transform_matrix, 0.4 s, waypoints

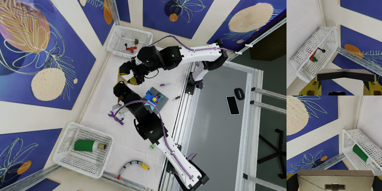R 454 -55 342, 75 47 -46, -54 5 -84, 67. L 427 5 349, 69 -53 -49, 55 -5 83, 93. Camera 293 115 847, 8 -22 -97, -95 -31 -1
right matrix: 0.370 -0.541 0.755 0.454 -0.883 0.048 0.467 -0.055 -0.289 -0.839 -0.460 0.342; gripper: 0.067
left matrix: 0.465 0.552 0.692 0.427 0.848 -0.053 -0.527 0.005 -0.254 0.832 -0.493 0.349; gripper: 0.093

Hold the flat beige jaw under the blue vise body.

right matrix: 0.364 -0.562 0.742 0.456 -0.887 0.032 0.460 -0.054 -0.283 -0.826 -0.487 0.328; gripper: 0.026
left matrix: 0.474 0.549 0.688 0.427 0.844 -0.059 -0.534 0.005 -0.252 0.833 -0.492 0.348
